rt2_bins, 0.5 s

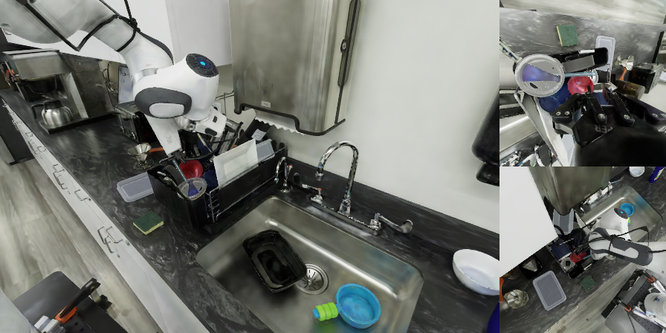R 546 96 379, 20 52 -83, 29 78 55, 34. Camera 67 -451 742, 72 46 -51, 52 -85 -3

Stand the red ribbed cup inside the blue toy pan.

0 134 137 110 128 128 126 157
